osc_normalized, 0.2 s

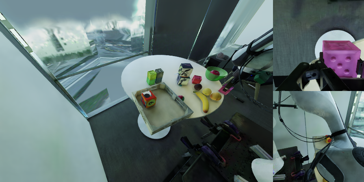R 342 -395 35, 0 0 -100, 2 100 0, 50. Camera 311 446 516, 59 -37 -72, -54 -84 -1

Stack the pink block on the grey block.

[-0.001, 0.002, 0.085, 0.000, 0.000, 0.000, 0.76]
